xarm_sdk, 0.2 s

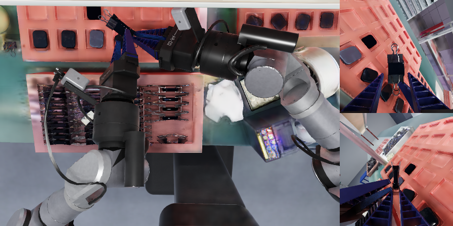R 406 168 199, 24 93 -28, 67 -37 -65, 14. L 398 198 206, 88 6 -47, 43 -52 74, 49. Camera 368 92 788, -22 0 -97, 1 -100 0
right.set_servo_cartesian([405.6, 168.0, 198.9, -113.5, -45.2, 2.6])
right.set_gripper_position(118)
left.set_servo_cartesian([398.3, 198.2, 205.8, 122.5, -29.1, 76.6])
left.set_gripper_position(406)

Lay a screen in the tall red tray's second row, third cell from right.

right.set_servo_cartesian([405.5, 168.0, 198.8, -113.4, -45.2, 2.5])
right.set_gripper_position(0)
left.set_servo_cartesian([405.0, 199.8, 203.6, 122.2, -29.0, 76.9])
left.set_gripper_position(408)
